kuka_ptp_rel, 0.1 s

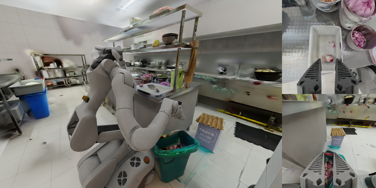R joints -83 -40 29 -139 59 -59 -12, 483 -327 -158, 76 12 -64, 15 -99 -1, 35. L joints -112 62 163 -77 -62 70 -58, 473 554 88, 23 -6 -97, -21 -98 1, 64. Camera -283 -690 352, 60 72 -34, 77 -64 -1

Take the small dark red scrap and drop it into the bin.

R: PTP_REL {A1 0.00, A2 -0.02, A3 -0.04, A4 0.07, A5 -0.08, A6 0.11, A7 0.03}
R: GRIP(28.8)
L: PTP_REL {A1 -0.01, A2 0.02, A3 -0.01, A4 -0.05, A5 -0.02, A6 0.04, A7 0.04}
L: GRIP(64.5)
